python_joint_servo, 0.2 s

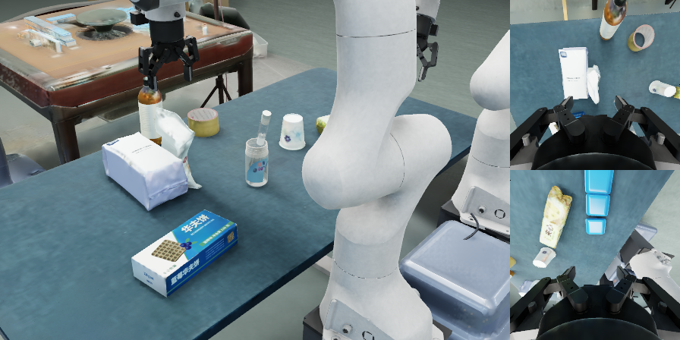R joints -2 -18 -28 -148 12 111 -5, 320 -356 211, -13 45 -88, -96 -28 0, 85. L joints -14 11 9 -107 -2 118 -45, 605 190 266, 0 0 -100, -8 -100 0, 85. Camera -386 902 758, 61 -60 -52, -71 -71 0
right.servo_j([-0.034, -0.319, -0.494, -2.575, 0.210, 1.937, -0.091])
right.gripper.move(0.085)
left.servo_j([-0.245, 0.199, 0.151, -1.866, -0.033, 2.062, -0.781])
left.gripper.move(0.085)

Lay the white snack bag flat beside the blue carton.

left.servo_j([-0.241, 0.239, 0.149, -1.917, -0.041, 2.153, -0.759])
